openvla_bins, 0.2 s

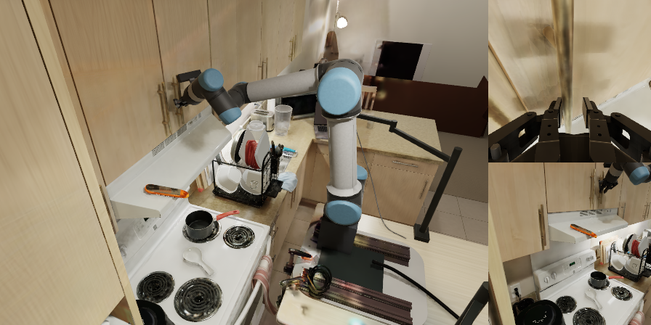R -250 -239 1281, -51 12 85, 79 -34 52, 25. Camera 1392, 0 -83 -55

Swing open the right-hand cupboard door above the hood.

147 131 124 128 139 135 75
